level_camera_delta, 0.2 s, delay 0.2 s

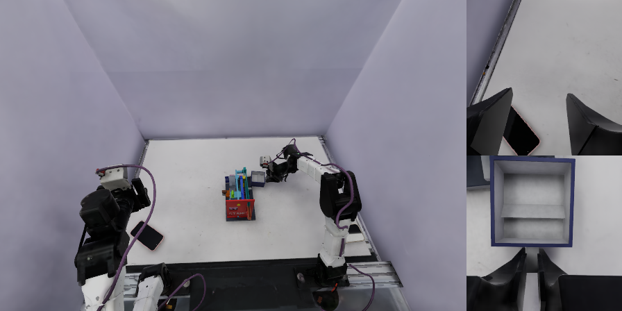R 174 827 491, -71 69 9, 9 -3 100, 12. L -329 555 282, -23 37 90, 97 0 25, 59. Camera 878, 0 79 62, 100 0 0

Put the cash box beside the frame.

R498512487497500499488 L500500500500500500501
